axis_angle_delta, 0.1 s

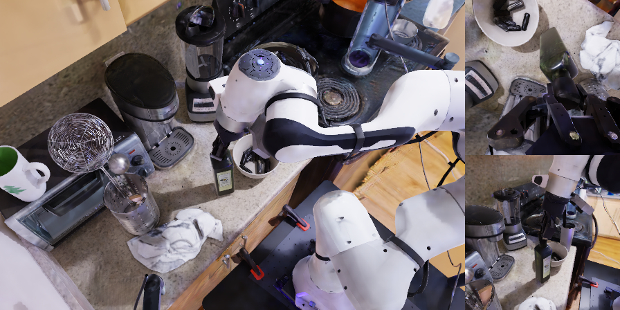R 398 -13 264, 24 8 -97, -41 91 -3, 37. Camera 65 303 1013, 34 -37 -86, -73 -68 1

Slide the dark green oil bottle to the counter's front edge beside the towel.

position: -4.2 0.6 1.7; rotation: 0.97 -0.23 0.00 2.5; gripper: 0.0
